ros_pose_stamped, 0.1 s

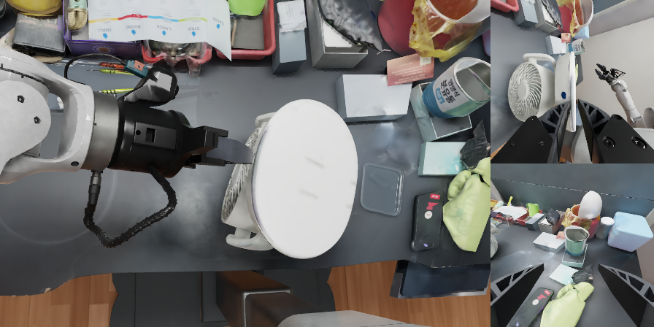R 249 -414 217, 74 30 -60, 38 -93 0, 89. L 247 115 264, -4 -89 -45, -12 -44 89, 21. Camera 152 196 712, 19 -18 -97, -3 -98 18
right_pose: {position: {x: 0.2490, y: -0.4137, z: 0.2166}, orientation: {x: -0.879, y: -0.172, z: -0.436, w: 0.088}}
right_gripper: {position: 0.0891}
left_pose: {position: {x: 0.2472, y: 0.1152, z: 0.2644}, orientation: {x: 0.848, y: -0.062, z: 0.018, w: 0.526}}
left_gripper: {position: 0.0211}

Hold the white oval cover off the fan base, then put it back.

left_pose: {position: {x: 0.2434, y: 0.1058, z: 0.2559}, orientation: {x: 0.845, y: -0.061, z: 0.014, w: 0.531}}
left_gripper: {position: 0.0198}
